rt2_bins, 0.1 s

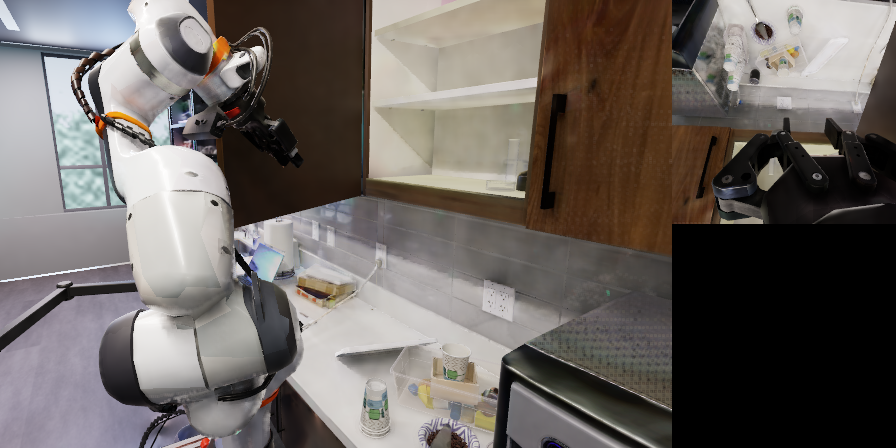R 127 22 750, 68 8 -73, -13 99 -2, 46. Camera -175 -700 786, 48 85 -21, 87 -49 0

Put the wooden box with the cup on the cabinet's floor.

0 139 129 127 128 125 125 119
